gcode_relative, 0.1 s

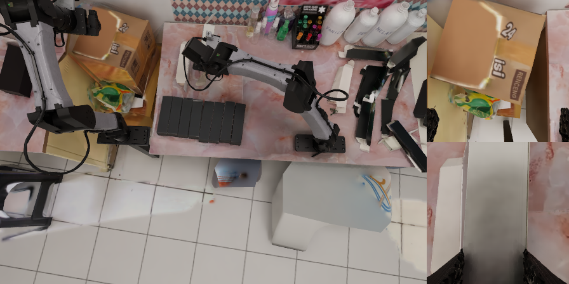R 284 78 126, 53 19 -82, -5 -97 -25, 41. L 273 444 329, 50 2 -87, -1 -100 -2, 94. Camera -204 20 987, 19 1 -98, 5 -100 0

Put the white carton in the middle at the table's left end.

T1 G91 G1 X-1.2 Y0.2 Z-20.5 A-1.2 B0.2 C0.1 S38.9
